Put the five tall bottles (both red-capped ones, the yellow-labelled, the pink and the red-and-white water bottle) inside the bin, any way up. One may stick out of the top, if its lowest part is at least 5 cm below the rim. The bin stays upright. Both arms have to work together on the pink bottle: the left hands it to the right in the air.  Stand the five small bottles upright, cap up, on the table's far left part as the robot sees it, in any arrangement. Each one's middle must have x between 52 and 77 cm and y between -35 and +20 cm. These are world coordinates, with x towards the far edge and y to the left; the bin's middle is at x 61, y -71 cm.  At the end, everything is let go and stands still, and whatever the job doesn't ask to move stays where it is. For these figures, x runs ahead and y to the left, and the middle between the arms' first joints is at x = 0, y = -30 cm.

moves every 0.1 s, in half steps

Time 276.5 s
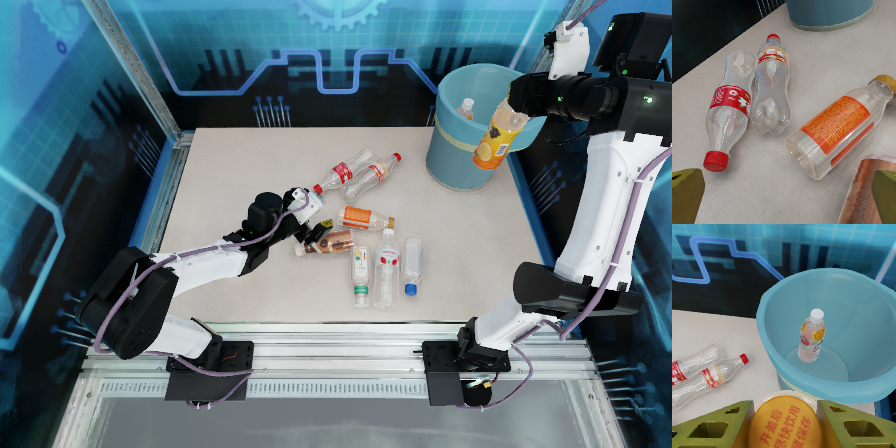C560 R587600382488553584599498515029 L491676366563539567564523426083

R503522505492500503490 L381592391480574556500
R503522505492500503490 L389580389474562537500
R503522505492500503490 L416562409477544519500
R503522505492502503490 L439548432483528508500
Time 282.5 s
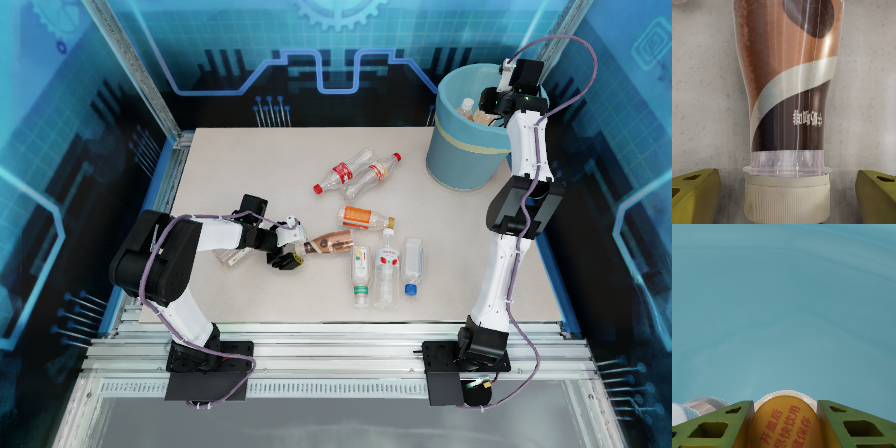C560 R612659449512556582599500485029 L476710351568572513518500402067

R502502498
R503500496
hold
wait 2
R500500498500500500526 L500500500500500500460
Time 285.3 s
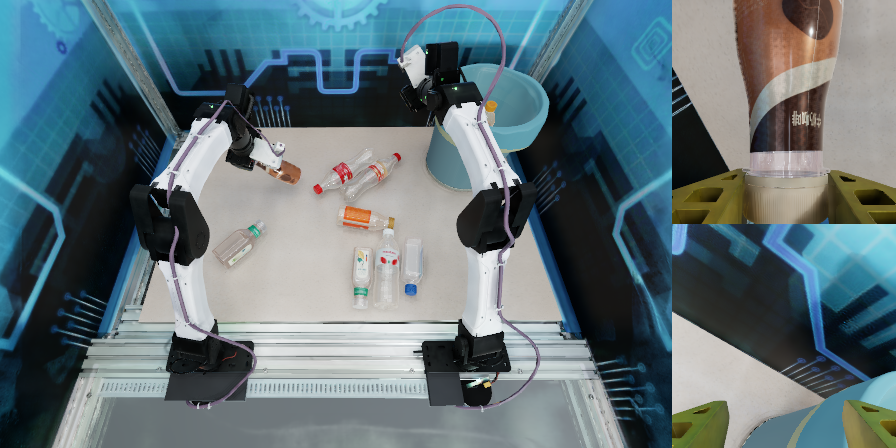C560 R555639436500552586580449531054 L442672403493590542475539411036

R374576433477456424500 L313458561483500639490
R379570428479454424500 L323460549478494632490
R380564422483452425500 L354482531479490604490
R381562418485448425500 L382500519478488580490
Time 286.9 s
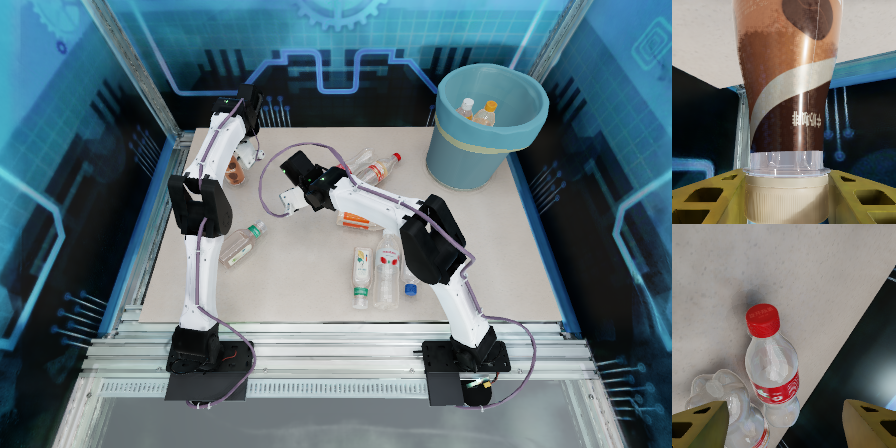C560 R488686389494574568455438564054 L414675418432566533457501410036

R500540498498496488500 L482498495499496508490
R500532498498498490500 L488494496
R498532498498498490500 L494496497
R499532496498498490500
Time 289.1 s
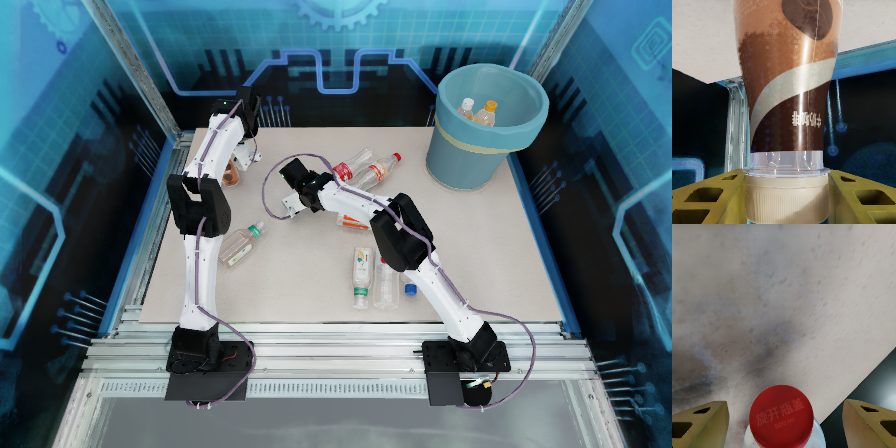C560 R485707402500575566448444564054 L411675417430564531459499409036

R494500515499498508500
R496502512497498508500
R497504510497498506500
R497504510497498506500
R499504510497498506500
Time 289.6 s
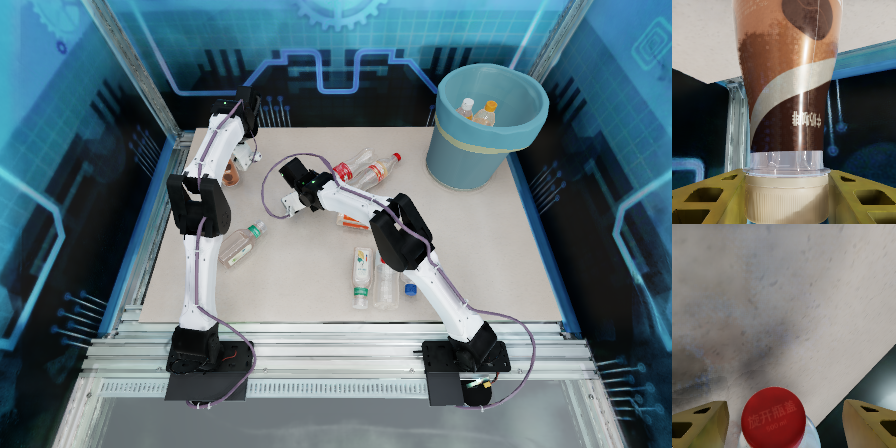C560 R485707402500575567448443564054 L411675417430564531459499409036

R499502510497500506500
R501502508
R499500506
hold
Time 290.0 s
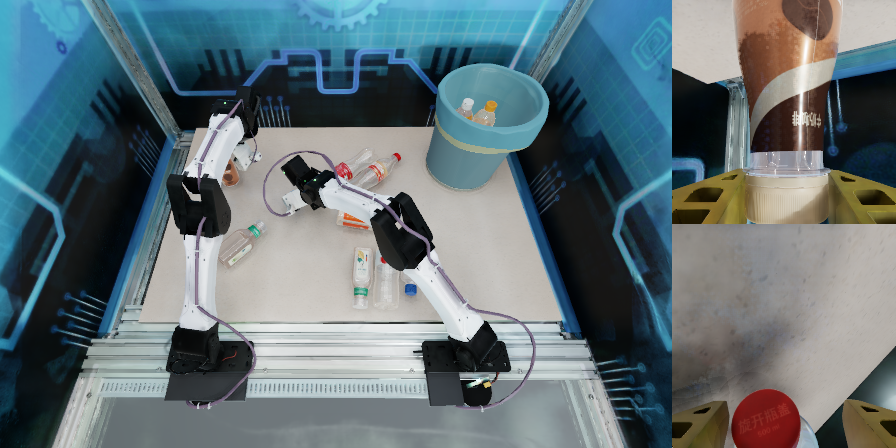C560 R485707404498575566449443564054 L411675417430564531459499409036

hold
hold
hold
hold
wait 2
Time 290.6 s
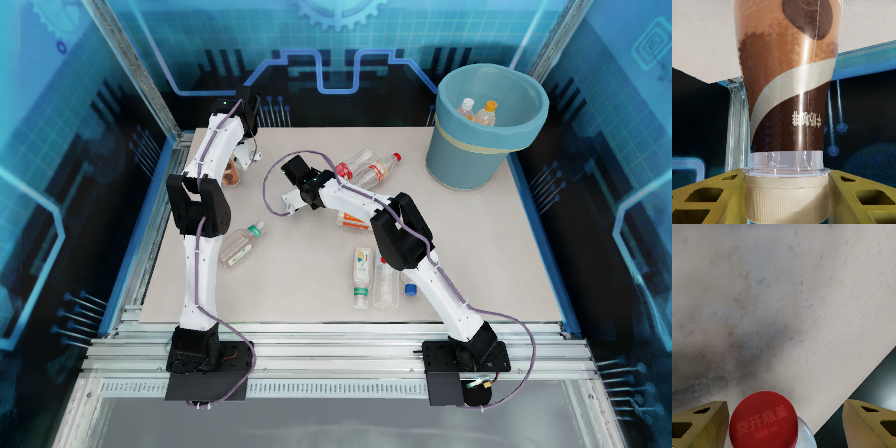C560 R485707404498575566449443564054 L411675417430565531459499409036

R500500498500500500460 L500500500500500500540
R500500498500500500460 L500500500500500500540
R500502498500500500465 L500500500500500500538
R500502498500500500472 L498498500500500502508
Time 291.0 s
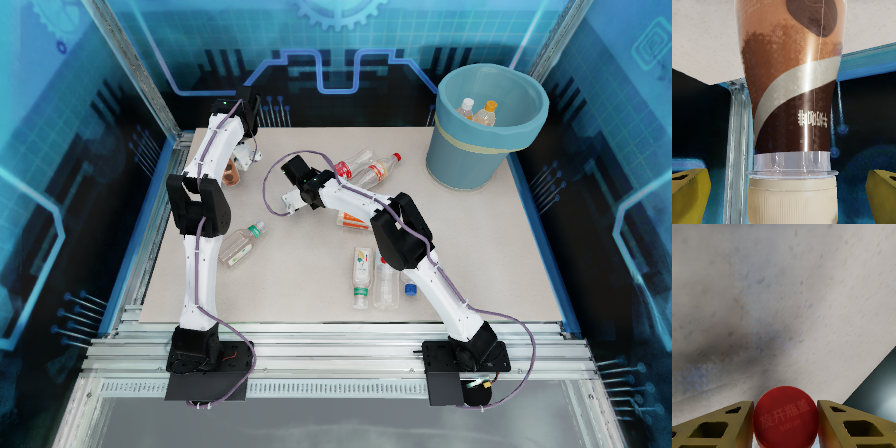C560 R485707404498575566449443564029 L412675417431565531458499409078

R500502498500500500472
R500502498500500500472
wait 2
R503498492496500497490
R506492489493500495490
R505468491492506497490
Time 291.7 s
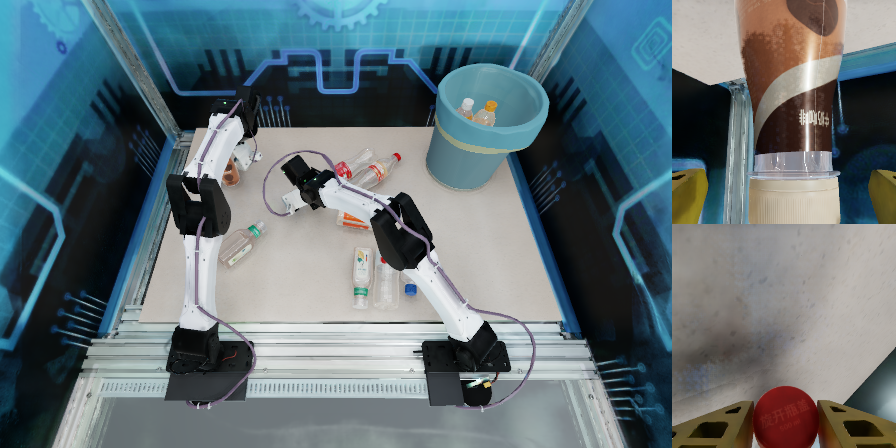C560 R485707404498576565449443565029 L412675417431565531458499409080

R503442494494510497490
R516404504501524510490
R533386509504536517490
R567370510506554527490
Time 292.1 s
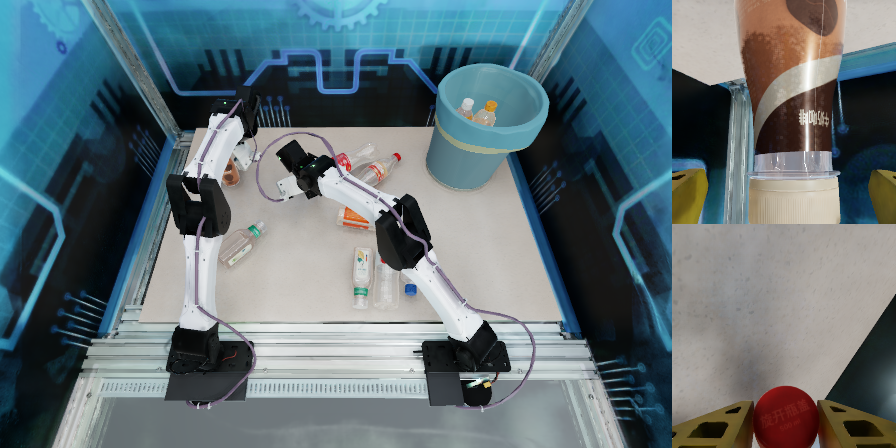C560 R483694405498575566461438568029 L412675417431565531458499409080

R593346516513568536490
R627334515516582545490 L503492492498498502500
R648306514523590552490 L509486483496496501500
R655282507532594559490 L527464480502496498500
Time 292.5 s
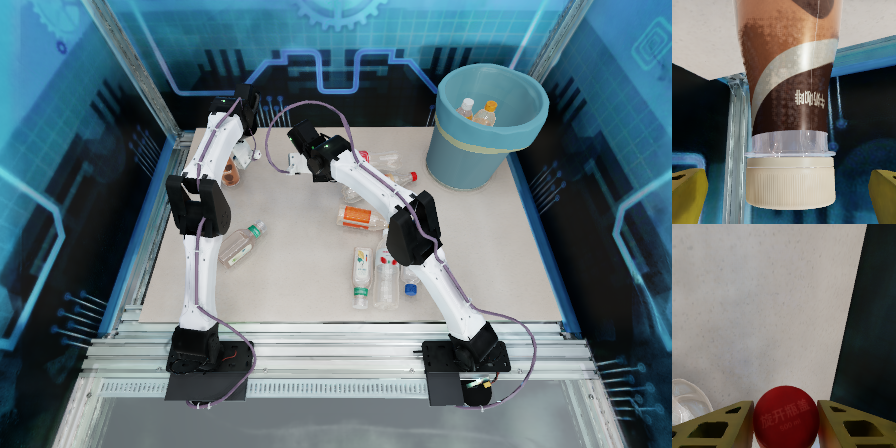C560 R497679409507574567501432574029 L412672417430564532459500409080

R654276497537594562490 L548456475507496495500
R654290484540590560490 L579470473512498486500
R657312475538588558490 L601478473515498478500
R663330467538588558490 L631504465515500466500
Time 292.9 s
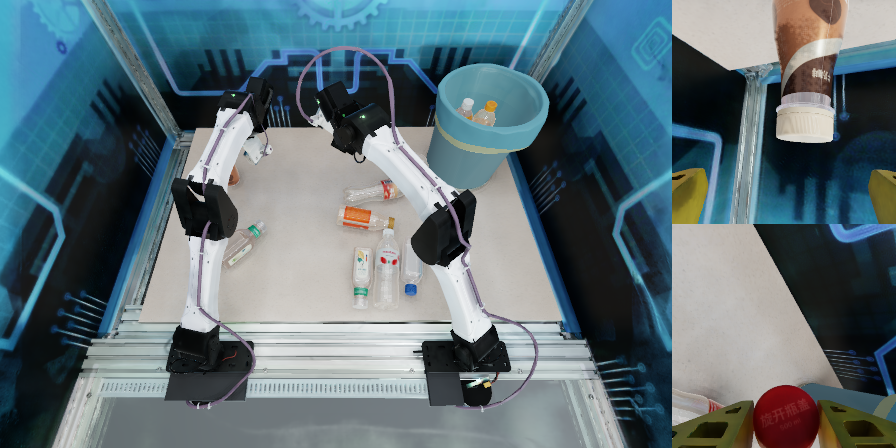C560 R516651410515565575551430550029 L424665415433564537457508410080

R665340462540586556490 L656532458511500453500
R669344454544586559490 L673558449506500444500
R669342448549588562490 L684570446505498438500
R669342438557588569490 L683576436502494434500
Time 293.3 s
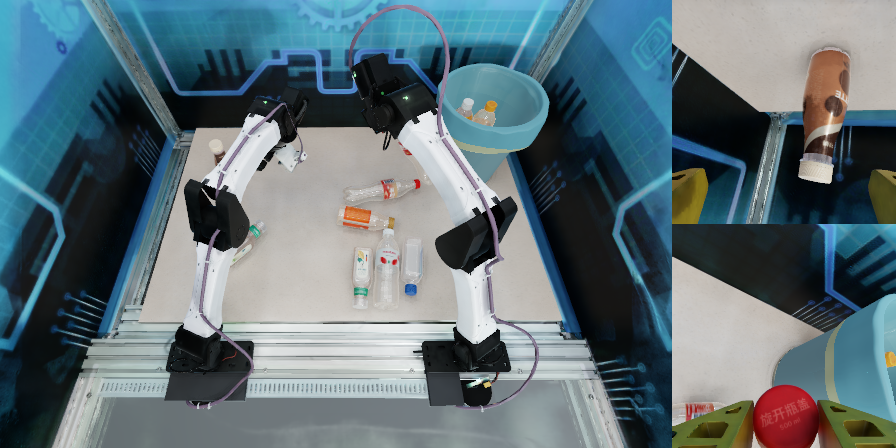C560 R537631407527557578584446510029 L450669407449575543457521412080

R668346430562590574490 L684568434502492430500
R661356423564586574490 L682558432501488425500
R651366421566582572490 L684550430501488423500
R622400429553566554490 L685548426497488425500
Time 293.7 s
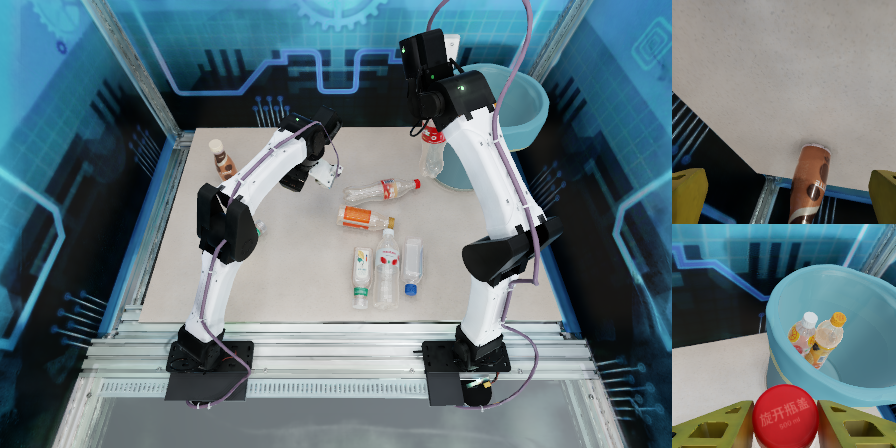C560 R558613400539547580592485464029 L476676395472586542465531412080

R594424439541550538490 L686548420493488426500
R561452456524530518490 L685546414488490430500
R541468466512518504490 L680544407484494433500
R533470470508512499490 L654540414482498443500
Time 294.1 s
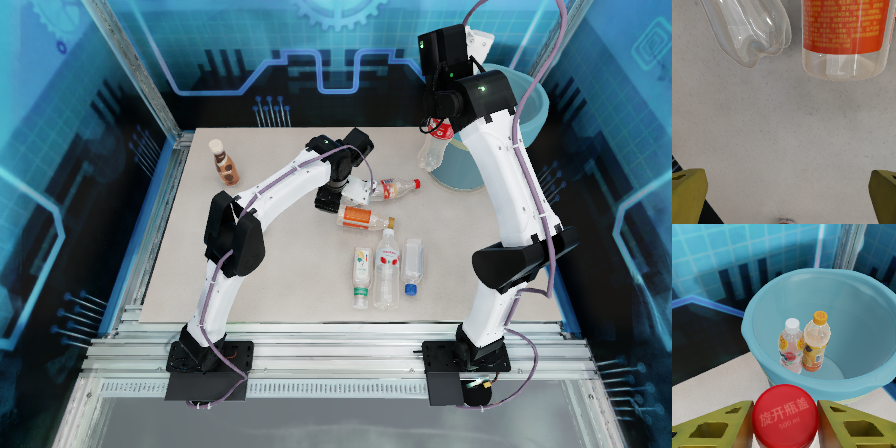C560 R564609397543544579588500452029 L501682381495592538474536410080

R532466472507510497490 L632534425483500453500
R532468472507510495490 L590536451487500466500
R532466472507510495490 L559542470489498478500
R528468472507508497490 L535538485490498484500
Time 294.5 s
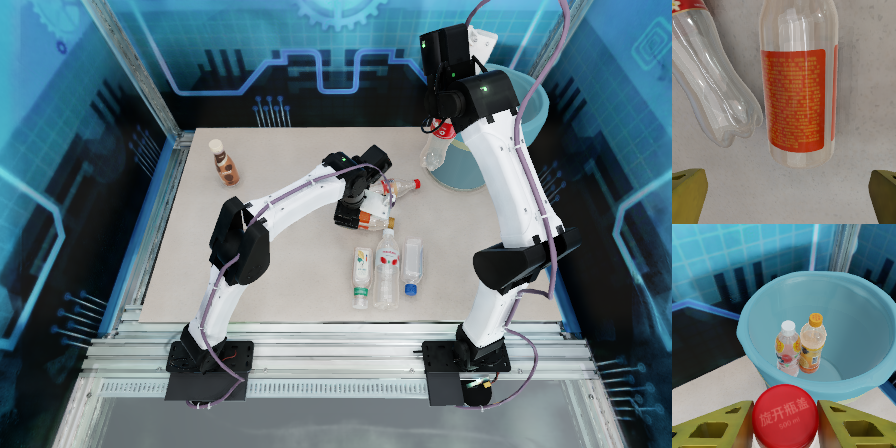C560 R566607396545543578587500450029 L512686372505594535476535410080

R522474477505506497490 L525526496492496487500
R512486486 L523522495492498487500
R505502497 L521522493492498489500
R497510504 L521522493492498489500
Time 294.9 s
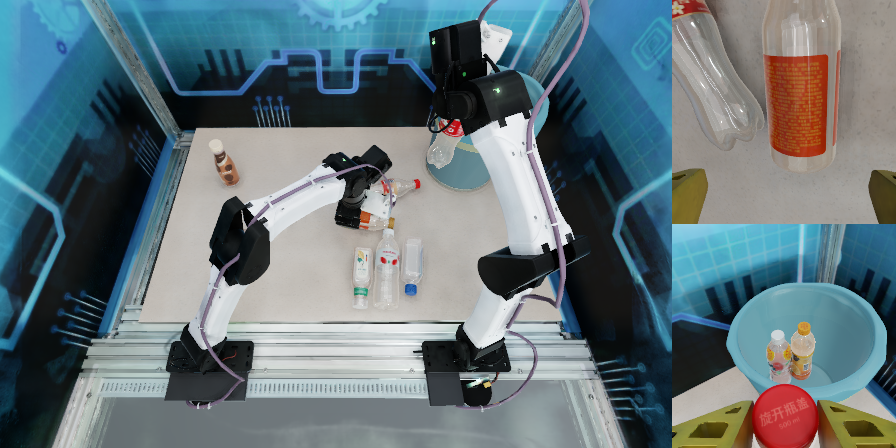C560 R568604393547540578585501448029 L513686373507593535477535410080

R497510506 L519524493492498489500
R497508506 L515522494493498491500
R495508505 L511518496495498495500
R495508505 L508512499
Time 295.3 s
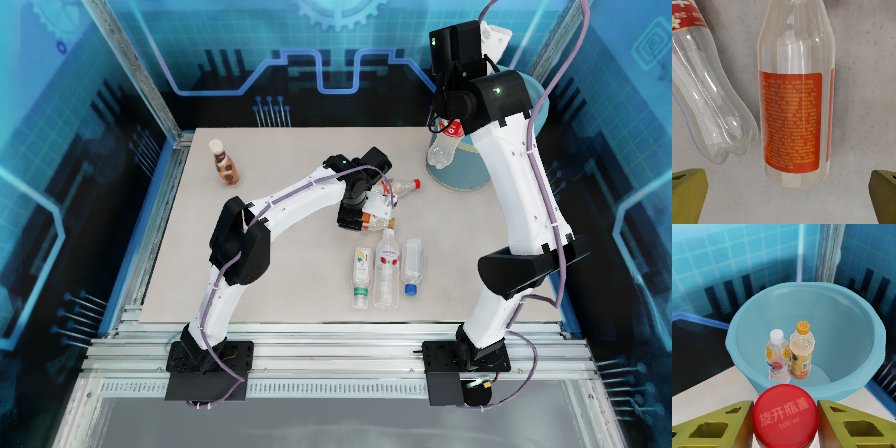C560 R568604393547540578585501448029 L515688372510594533479534408080

R495506505 L504510501
R495506505 L502508500
R495506505 L500508502
R495506505 L500510502
R495506505 L498508502
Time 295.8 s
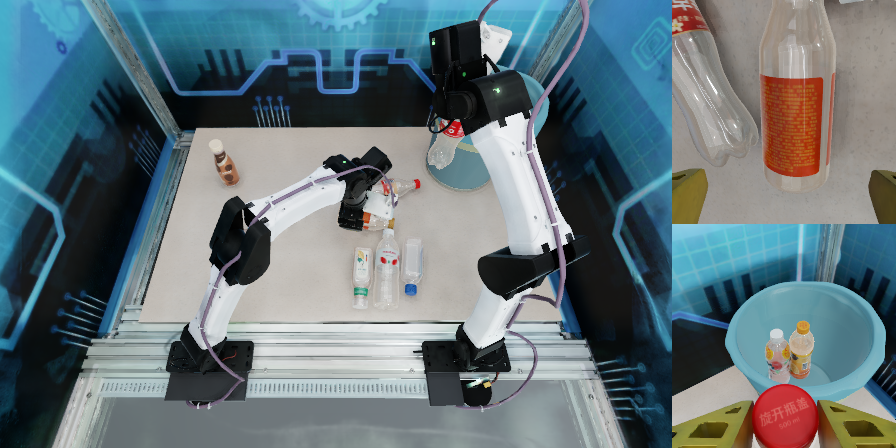C560 R568604393547541578585500448029 L515688372511594532480534408080

R495506505 L500508502
R497504506 L500504500
R497502504
hold
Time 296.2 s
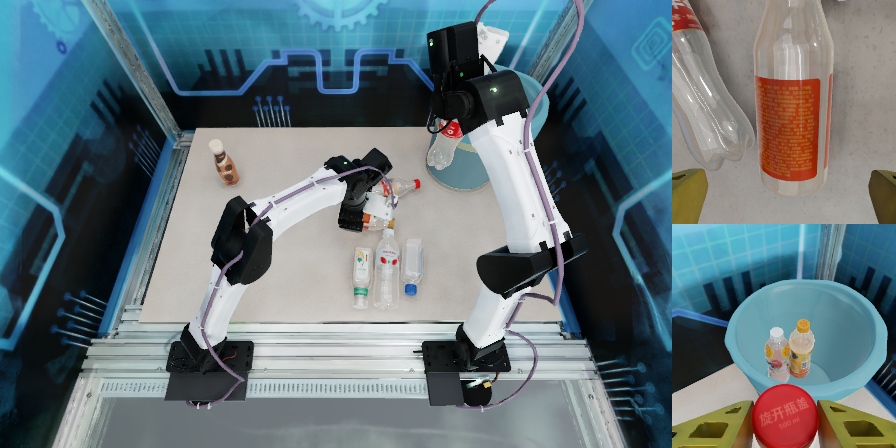C560 R568605393548541578585499448029 L515689372510594532479533408080

L500496502
L500496502
L500496502
L498496502
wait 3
R486486510505484509490
R472474522510470518490
R467434530521450525490
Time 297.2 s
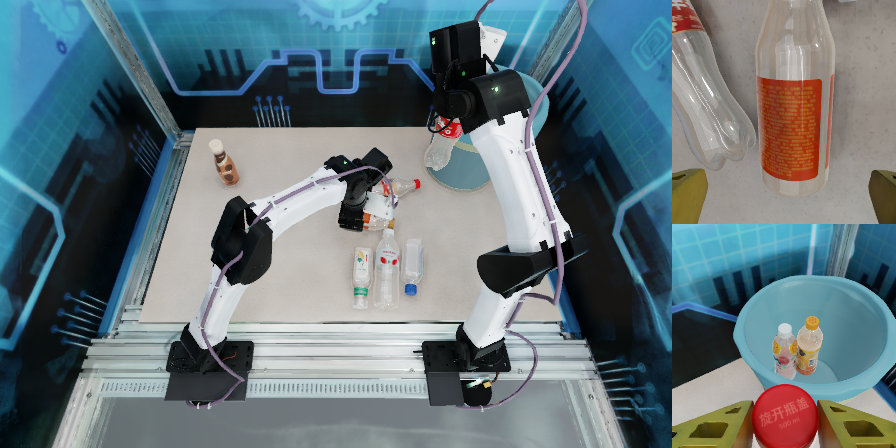C560 R567606395541544580589501454029 L516689372510594532480534408080

R467392532534434529490
R482342524550426518490
R494306511564422505490
R512308502566430490490
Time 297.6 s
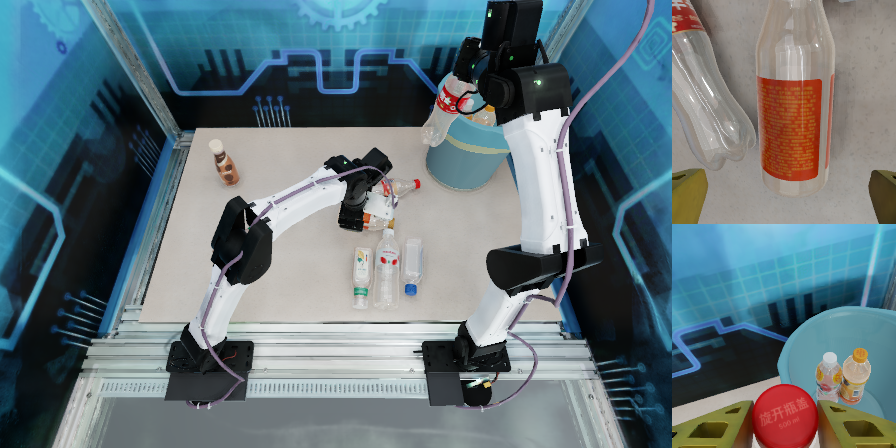C560 R570593402514535593597513480029 L516689372510594532480534408080

R522322499564440475490
R529370508550448465490
R531408521541454457490
R538468544524456459490
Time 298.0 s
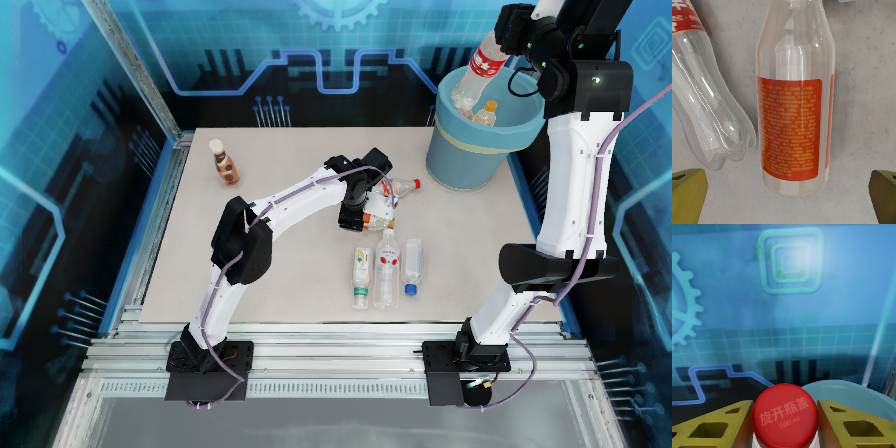C560 R581577404499515599600501500029 L516689372510594532480534408080

R540524569510456461490
R541570579496456473490
R540588575488456482490
R533590562489458494490
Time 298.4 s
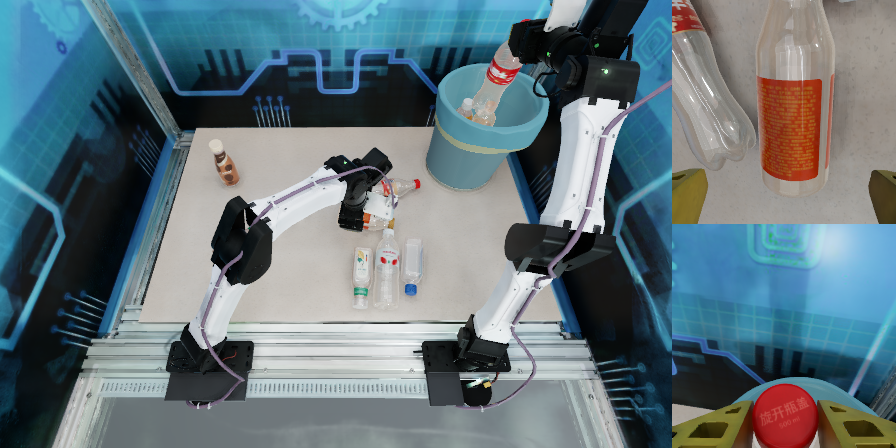C560 R593591416488524596598490515029 L516689372510594532480534408080

R531590551488460502490
R520600543486460512490
R511610546483460518490
R487614549483458520490
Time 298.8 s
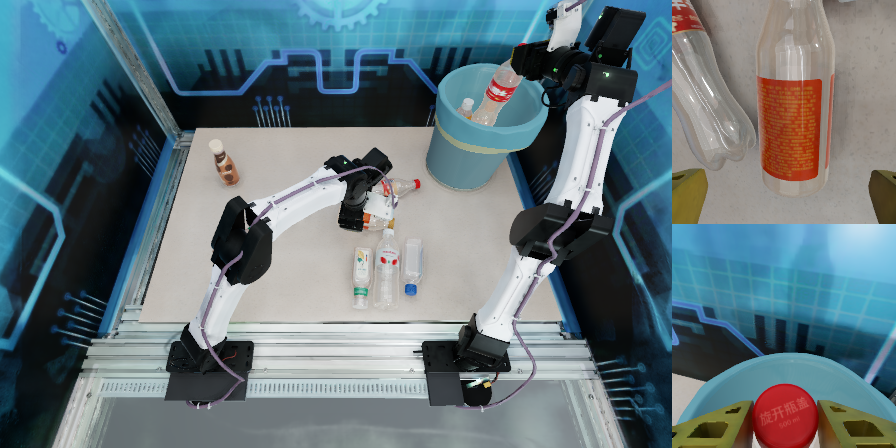C560 R601606423476531592596496526029 L516689372510594532480534408080

R466618550483458522490
R445606544487458516490
R434590535492456511490
R431580530502454500490
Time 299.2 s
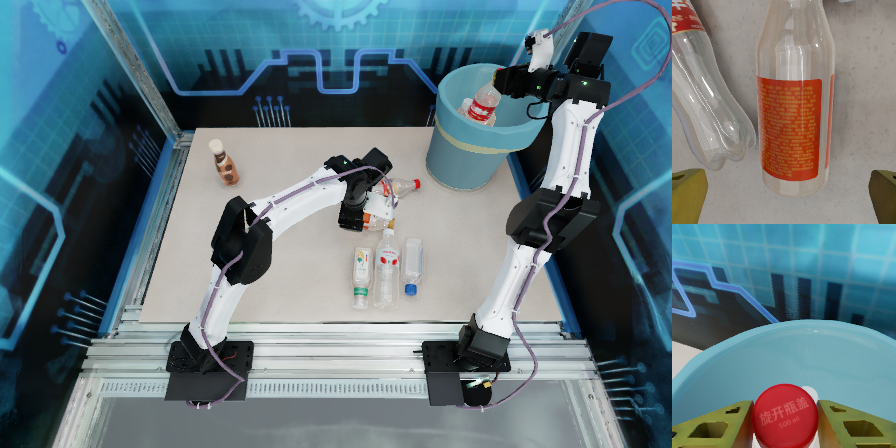C560 R599628432459539583591507541029 L516689372510594532480534408080

R423580531507452493490
R421580527510452485490
R425578525513454484490
R442576520508462489490
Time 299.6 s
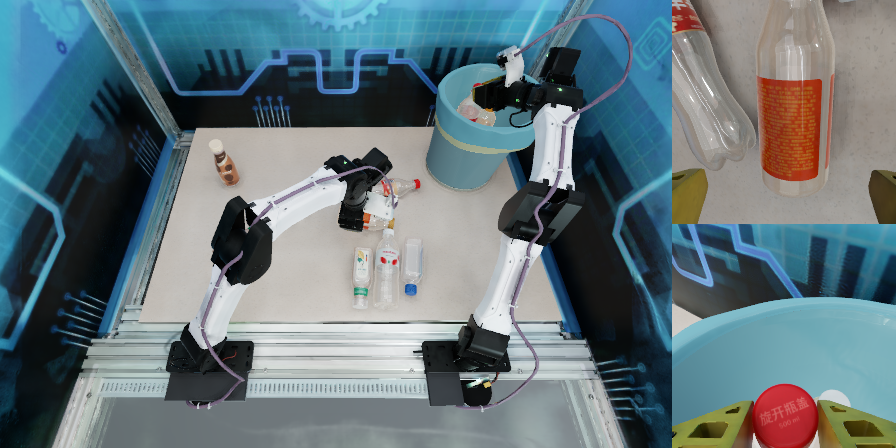C560 R591642436448542574582501557029 L516689372510594532480534408080

R456572514501472496490
R467548507500480502490
R469528502497486506490
R468514497499486508490
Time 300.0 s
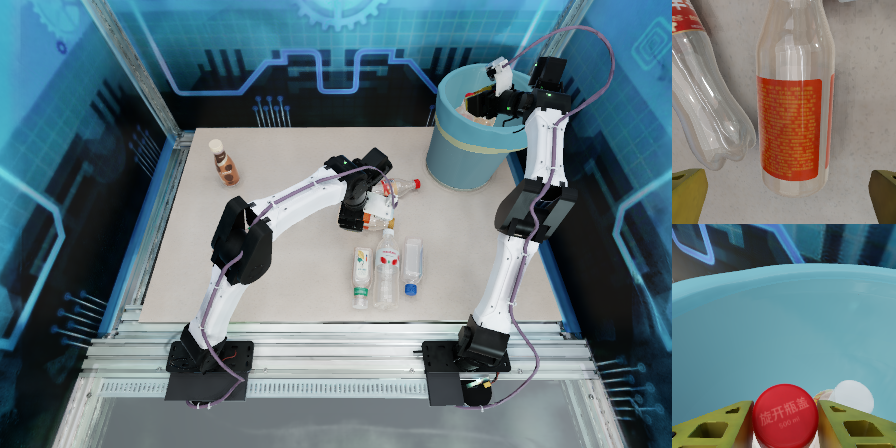C560 R590649438446544572580499560029 L516689372510594532480534408080

R470514498499488508490
R468514497499488508490
R470514498499488508490
R470508498499488508490
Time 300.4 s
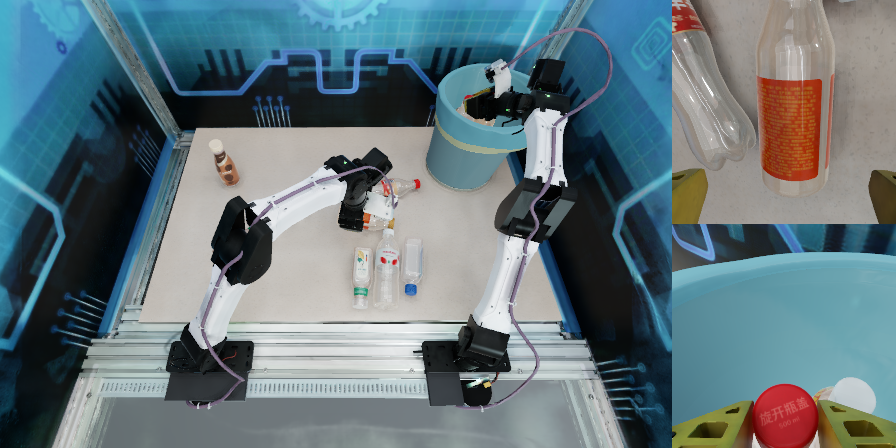C560 R590651438446545571580501561029 L516689372510594532480534408080

R470502498501488508490
R474502500501490506490
R482504501501492504490
R492506501
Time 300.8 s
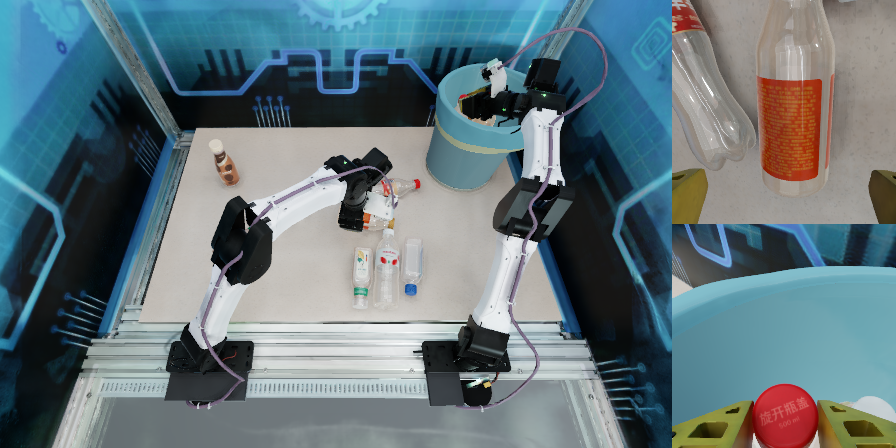C560 R586650437441543568576502565029 L516689372510594532480534408080

R500506502
R504504503
R504502503
R506502501
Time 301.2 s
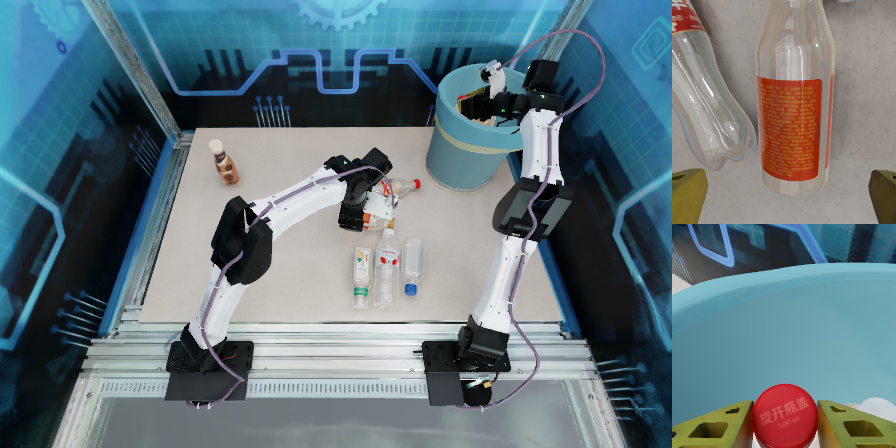C560 R586651437440543568576503565029 L516689372510594532480534408080

R504500501
R504496501
R504496501
R504496499
R504496499
R504496499
R502496498
R502498500
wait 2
L501518506498500502495
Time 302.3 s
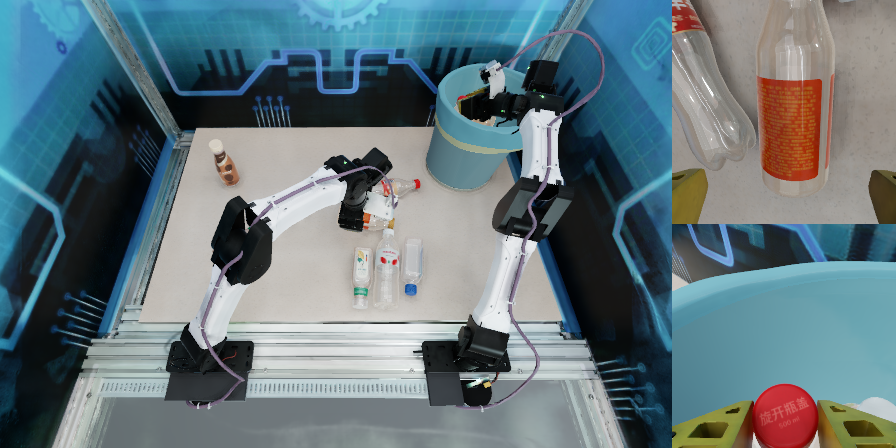C560 R586651437440543568576503565029 L516689372510594532480534408080

L500536512495498503495
L501572520493496507500
L498610526486496512500
L494626525484496516500
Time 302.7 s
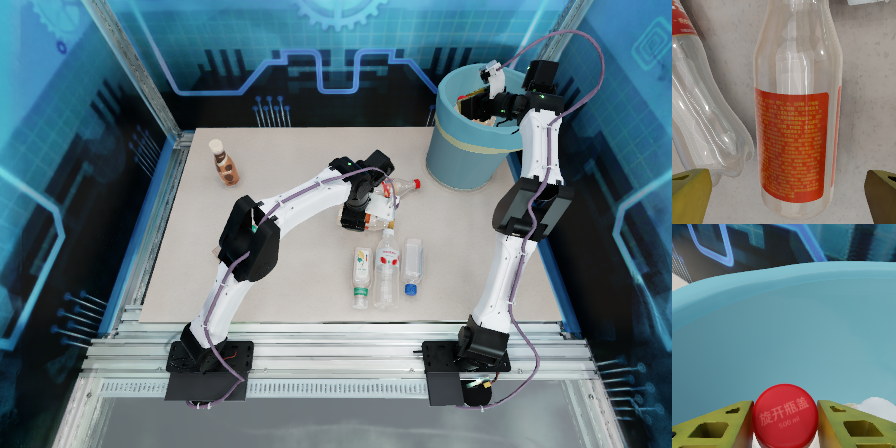C560 R586651438440543568576503565029 L517696374508595530479531407076

L492618525486494514500
L491582517491496509500
L494554513495496505500
L495534509
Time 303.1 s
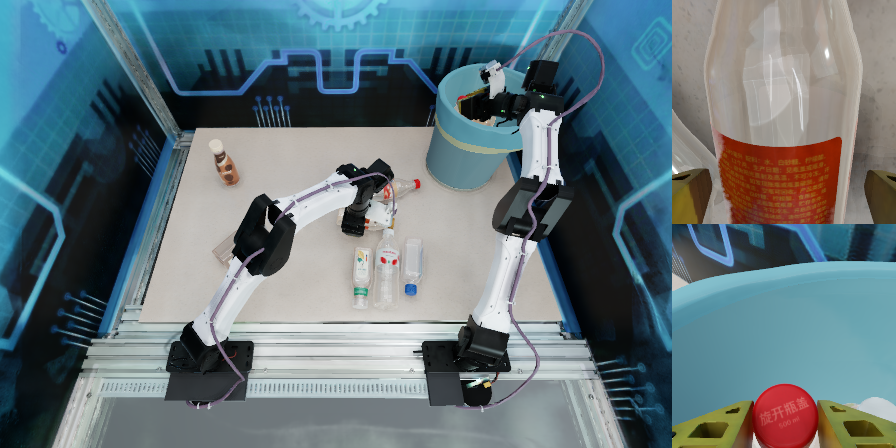C560 R586651438440543568576503565029 L516706376503597526479526406076

L495530509
L493532507
L493532507
L493532507
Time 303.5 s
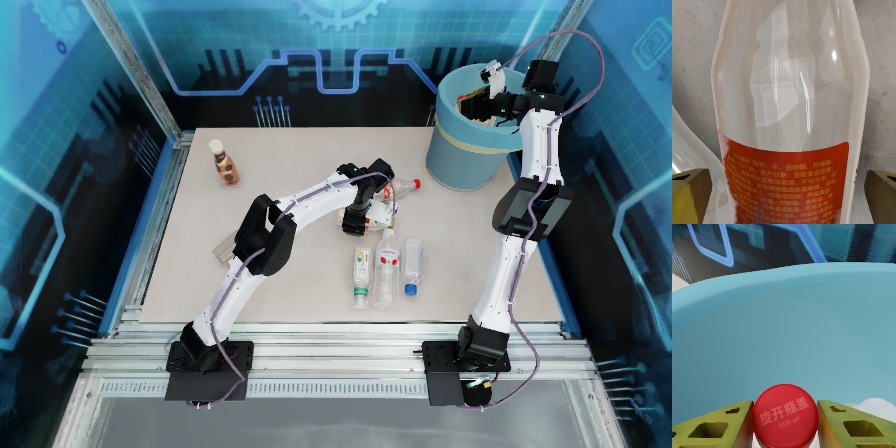C560 R586651438440543568576503565029 L517706376503597526479526406076

L491530505
L493518505
L497506504
hold
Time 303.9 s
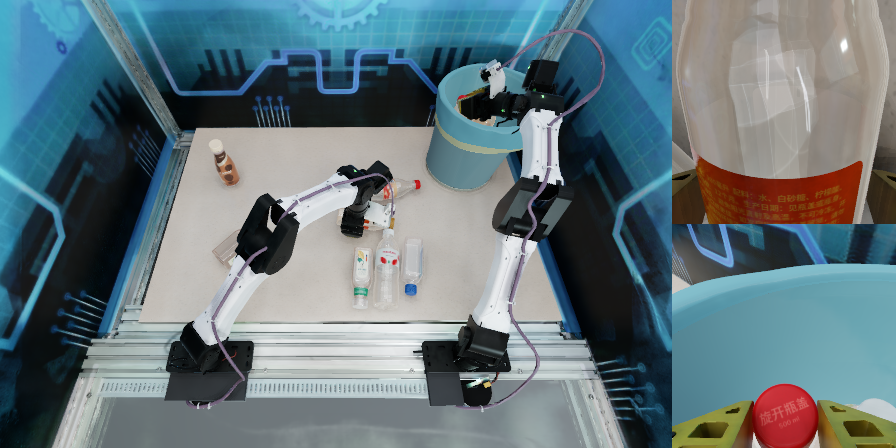C560 R586651438440542568576502565029 L515709377502597524480524405076

hold
hold
hold
hold
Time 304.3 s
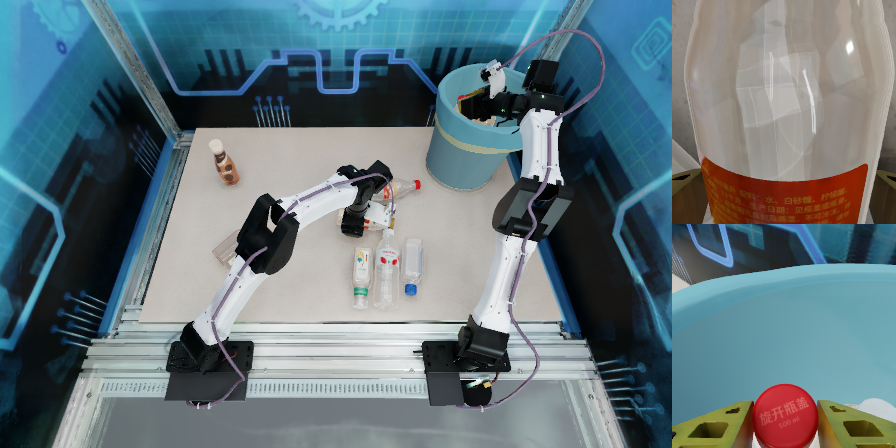C560 R586651438440543568576502565029 L516709377502597525480525405076

hold
hold
hold
R500500498500500500526 L498502498498500500460
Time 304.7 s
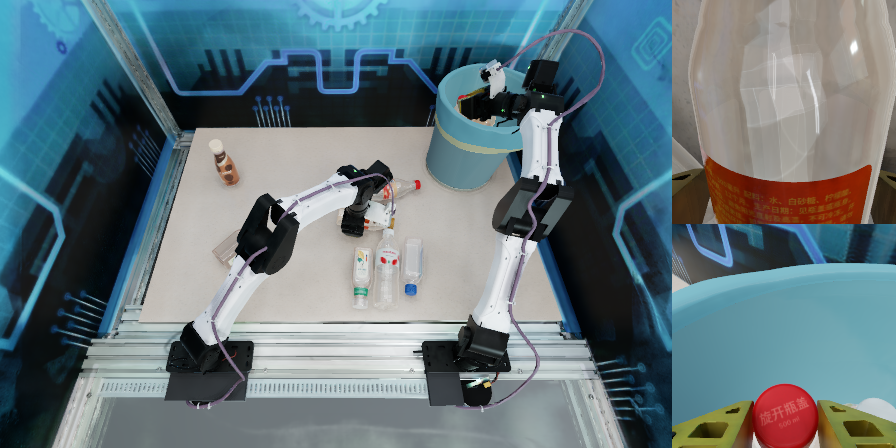C560 R586651438440543568576502565030 L516709377502597525480525405067

R500500498500500500526 L498502498498500500460
R500500498500500500523 L498502498498500500460
L498502498498500500460
L498502498498500500460
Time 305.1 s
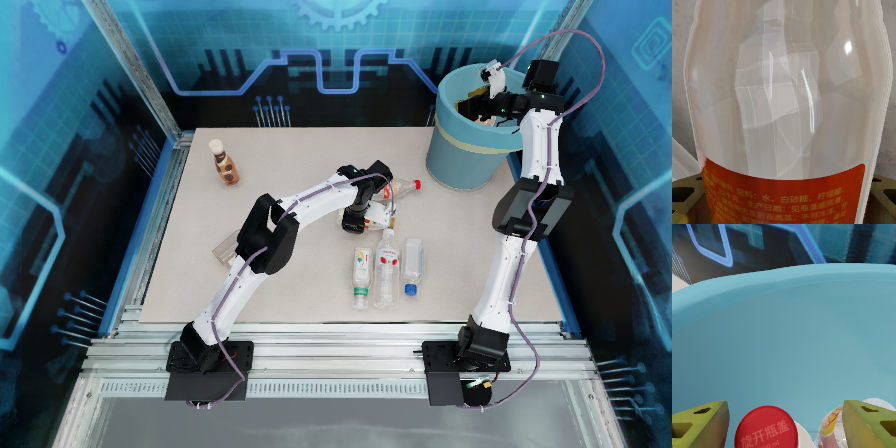C560 R586651438440543568576502565054 L516709377502597525480525405056

L498502498498500500460
hold
R501490496 L493494493495500503490
R503476492504500499500 L490484488495500505490
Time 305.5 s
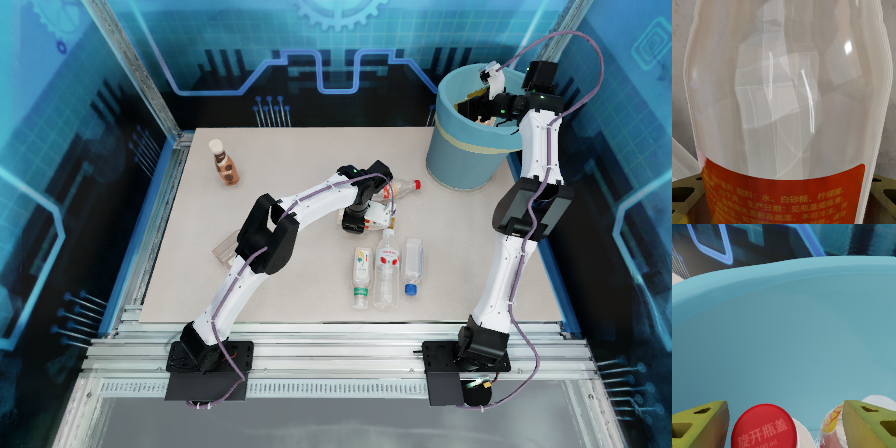C560 R586652437440543568576503565054 L516709377502597525480525405056

R514442488510502498500 L489456494499496504490
R521412481517504494500 L492426501504490501490
R530388474517514494500 L498394530522478491490
R537378469515522494500 L503368561539466482490
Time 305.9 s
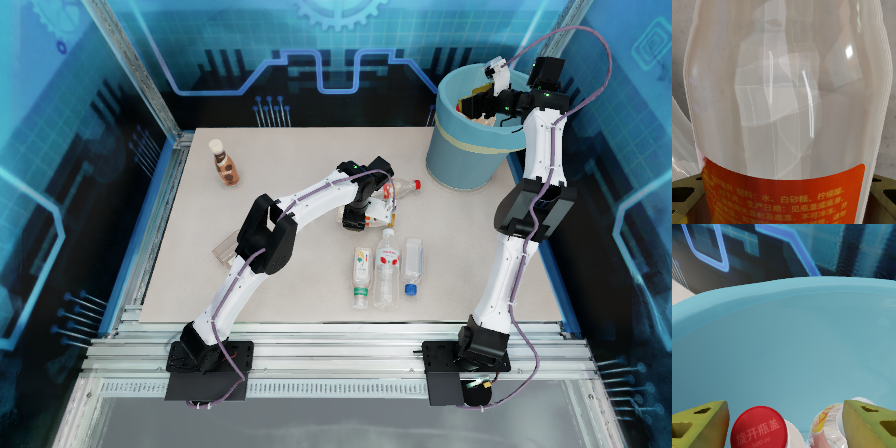C560 R588646437443541571578499563054 L515705378501596527485526405056

R510384461506524499500 L495358600557448472490
R480408459495524505500 L494338639575436460490
R433440450478520513500 L480332677591424447490
R395460446467516517500 L467336695600418440490
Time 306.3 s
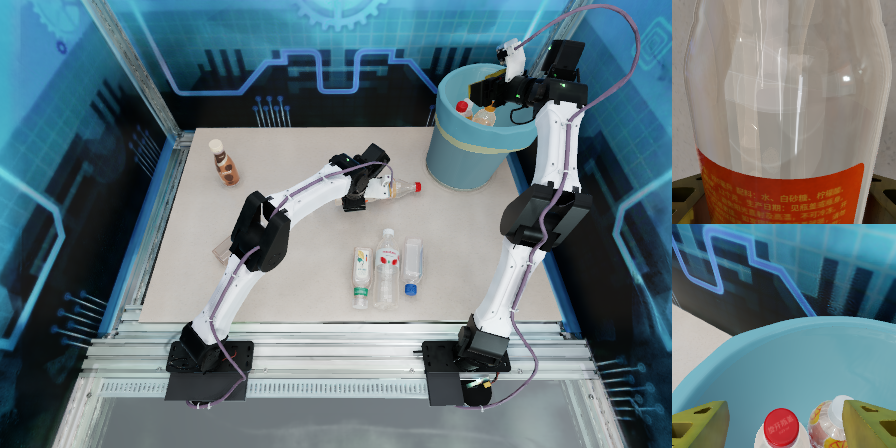C560 R586633431450542576584501554054 L512696395499586551515550415056

R359482427452512521500 L441362691600412438490
R348498409442512524500 L425388681598410438490
R366528391430520520500 L408408660599410434490
R386552382423526515500 L397420649601410430490
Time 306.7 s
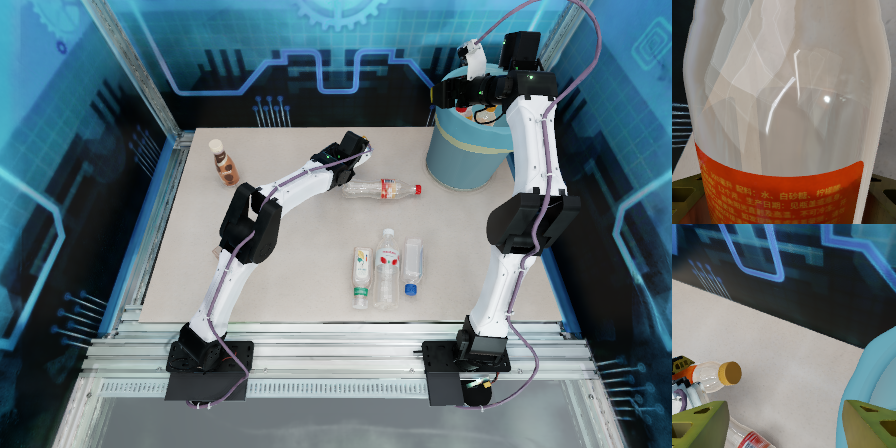C560 R563632421447553566583519552054 L500690417490565576553567449056

R411586380414532507500 L382438626604414428490
R429608380409536501500 L371448608606418425490
R449626379408538492500 L373458576599428432490
R462634375409538487500 L381454555593438435490
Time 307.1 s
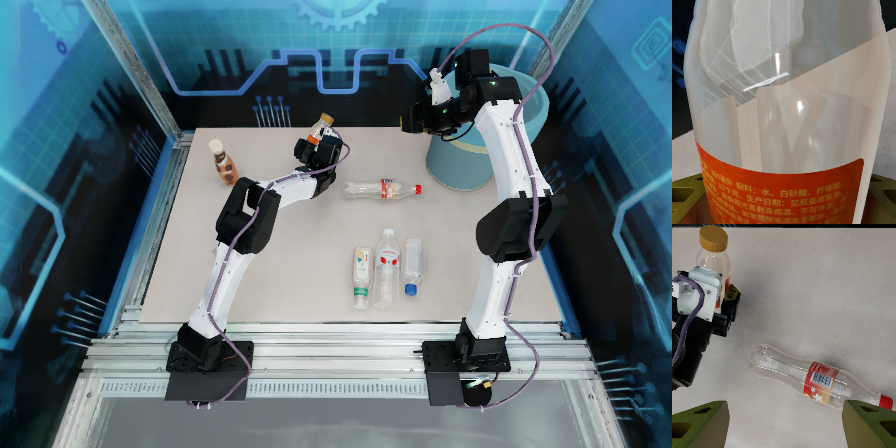C560 R546650403454578542589538527054 L477693434468534589582556508056

R475630367412536479500 L388446534590446440490
R482620364417534474500 L390442520587450442490
R488612361422530466500 L386452505583454448490
R491610357425528463500 L382466495576456451490
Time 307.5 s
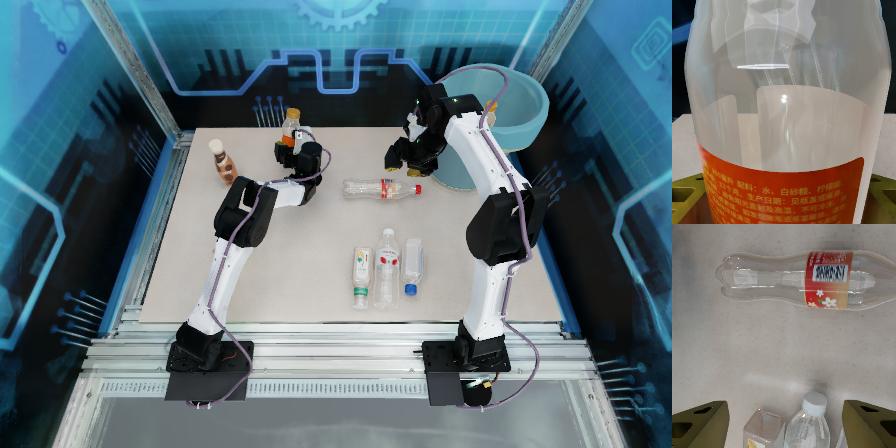C560 R541668388466593515594534503054 L461692437454515587586532540056

R496604364431522461500 L387484487567460459490
R501598373437516462500 L395494483560466464490
R504580404454510471500 L425508485544476476490
R507572426465506477500 L453520487531484484490
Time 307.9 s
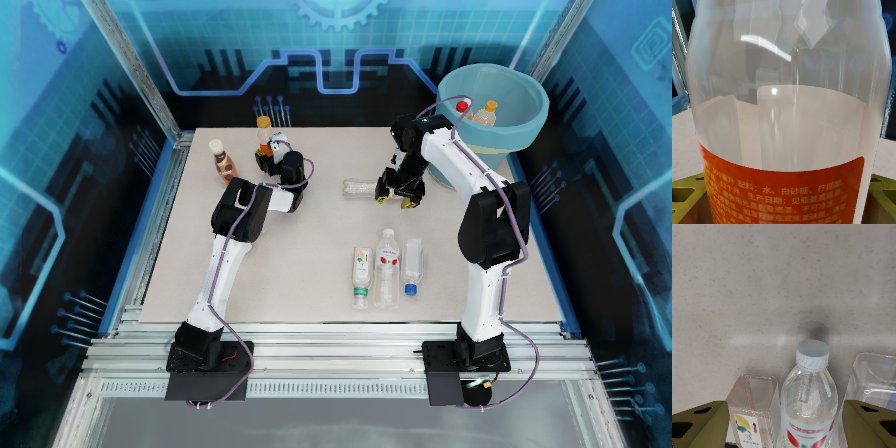C560 R537683371479597492597520490054 L444696436440504580580509559056

R510550449474504482500 L481516491520490491490
R509530467482502487500 L497512495513494494490
R507516479487502490500 L502496498513496494490
R507516481487502490500 L502492498511496496490
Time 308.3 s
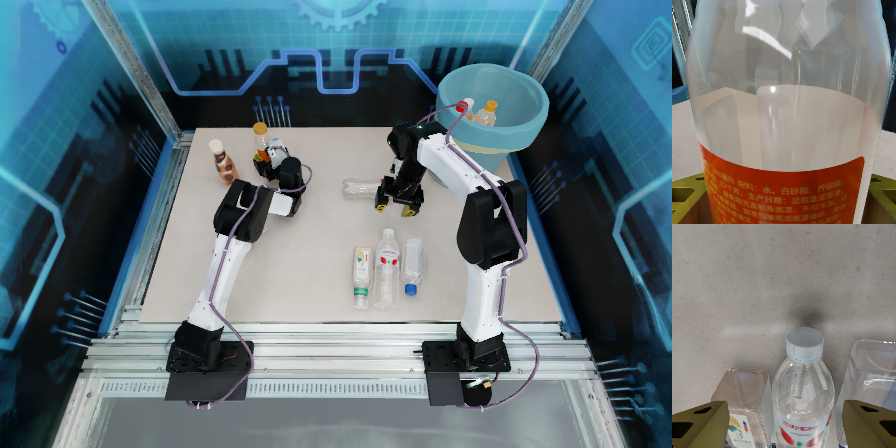C560 R538687367482597486598516488054 L441700435438502578578504562056

R507516481487500490500 L502492500508498497490
R507516481487500490500 L504492501508498497490
R507516481487500490500 L504492501507498497490
R507514481487500492500 L504492501507498497490
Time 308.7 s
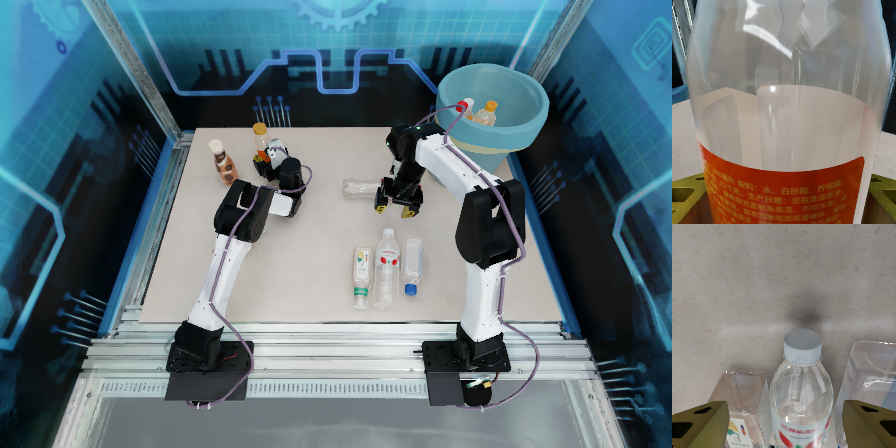C560 R538688367484597484598514488054 L441700435438502578578503562056

R507508483489500494500 L504492501506498499490
R506500485492500497500 L504492501
R503496490 L504490503
R503496494 L504492503
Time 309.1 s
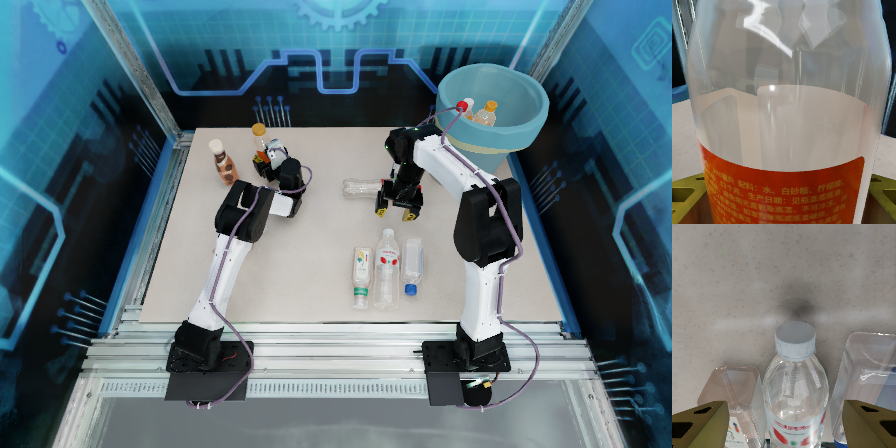C560 R539689365486597481598512487054 L440700435437500577577501563056

R500496498 L502492502
L502492502
L502494502
R500496502 L502494502
R500496502 L502494502
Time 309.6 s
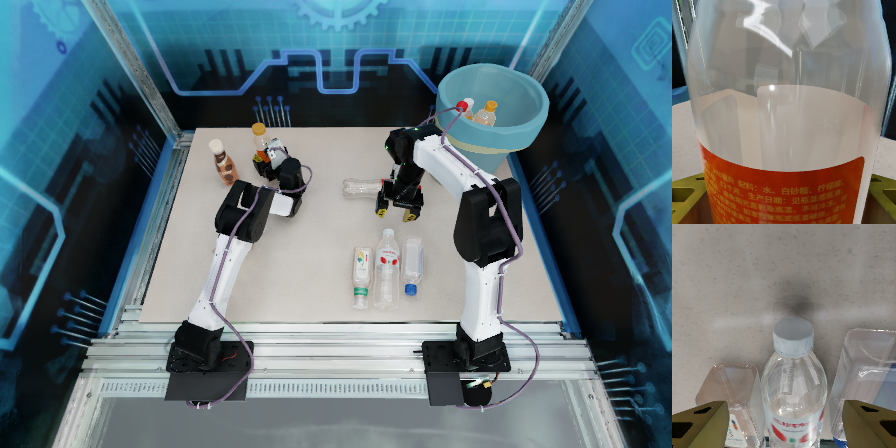C560 R539689364486597480598511487054 L440700435437500577577501563056

R498496502 L502496500
L502496500
R500496502
hold
R500496502
hold
R498516502494500497506
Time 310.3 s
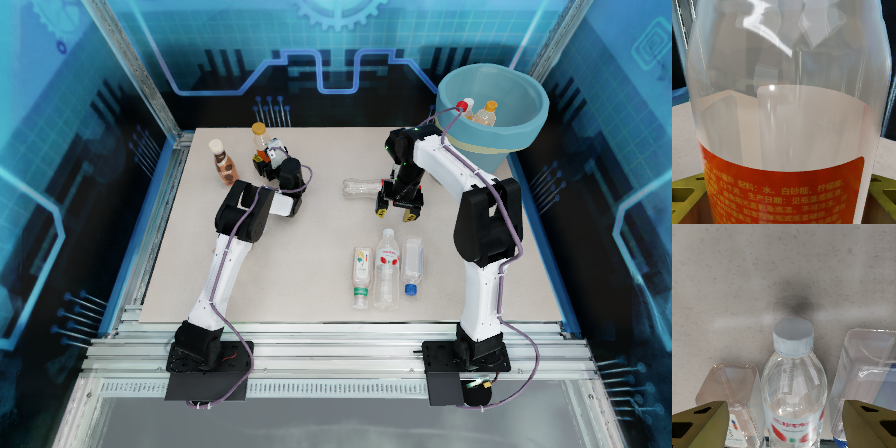C560 R539689364486597480598511487055 L440700435437500577577501563056

R498534500487498494506
R497568493475496490500
R498602484466494487500
R500606476464494487500
